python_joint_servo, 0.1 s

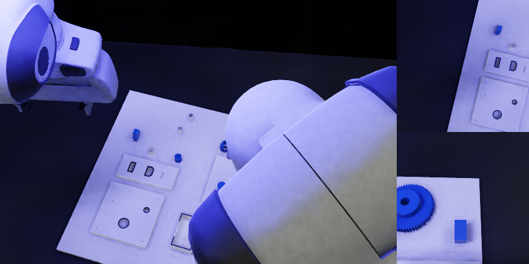R joints -81 -26 112 -169 -5 199 101, 364 -118 97, 47 -11 -87, -22 -97 0, 29. L joints 0 -38 1 -159 1 121 45, 330 253 297, -1 0 -100, -1 -100 0, 78. Camera -126 13 958, 54 3 -84, 5 -100 0
right.servo_j([-1.417, -0.456, 1.961, -2.948, -0.095, 3.477, 1.764])
right.gripper.move(0.029)
left.servo_j([-0.006, -0.655, 0.015, -2.775, 0.011, 2.110, 0.791])
left.gripper.move(0.078)

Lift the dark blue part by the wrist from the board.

right.servo_j([-1.573, -0.497, 2.088, -2.911, -0.134, 3.525, 1.786])
right.gripper.move(0.030)
